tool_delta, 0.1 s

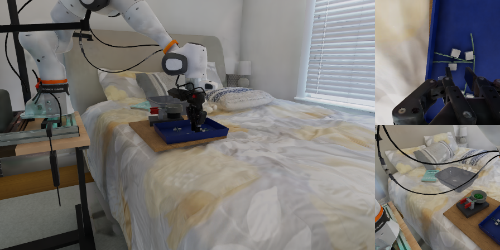R 34 281 1005, 0 100 3, -47 -3 88, 29. Camera 344, 0 25 97, 100 0 0

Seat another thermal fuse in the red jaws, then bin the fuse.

R497496508501499500499
